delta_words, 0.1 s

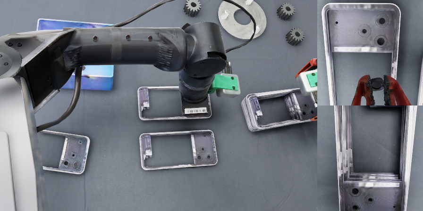R 435 588 251, -19 98 -4, -19 1 98, 93. L 173 633 241, 18 98 2, 7 1 -100, 9. Camera 696, 16 93 33, 99 -17 0

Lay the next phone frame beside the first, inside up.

R right 5 up 1 away 2 cw 1 open 1 L right 18 down 13 near 1 tipaway 0 close 9
